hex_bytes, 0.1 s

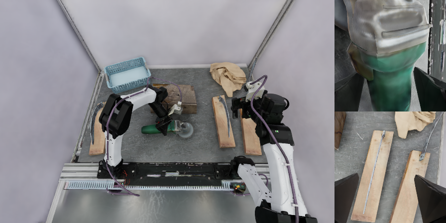R 330 607 372, -6 47 88, 97 -19 17, 86. L -28 795 334, 53 68 -50, -9 -54 -84, 74. Camera 855, -3 87 49, 100 3 0

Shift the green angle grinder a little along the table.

8008008008008008000008028027FD8097F7804A0B
